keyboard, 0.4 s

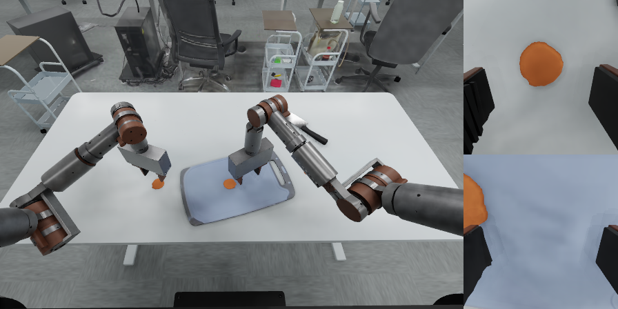R 66 678 421, 0 100 0, 85 0 53, 69. L -265 658 412, 0 100 0, 93 0 -37, 59. Base. Head 0 53. Camera 721, 1 80 60, 100 -1 0

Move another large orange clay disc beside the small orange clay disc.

R> a62 f5 s13 e2 x1
